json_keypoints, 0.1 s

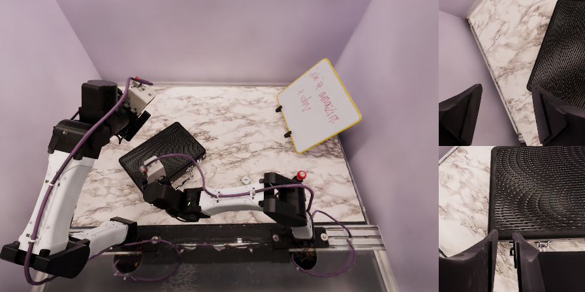R 163 222 128, 67 62 -39, 65 -76 -10, 17. L 297 274 332, 80 -4 -60, -43 -74 -52, 60. Camera -135 12 889, 51 -3 -86, -2 -100 2
{"right": {"points": [82.2, 147.1, 175.5, 151.0, 236.3, 130.0, 175.2, 207.9, 126.4]}, "left": {"points": [201.1, 279.0, 404.1, 280.2, 244.5, 311.5, 314.4, 303.4, 353.4]}}

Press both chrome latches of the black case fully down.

{"right": {"points": [72.2, 133.2, 148.0, 141.2, 215.9, 91.9, 164.9, 187.8, 91.8]}, "left": {"points": [201.0, 278.9, 404.1, 280.1, 244.5, 311.7, 314.2, 302.9, 353.3]}}
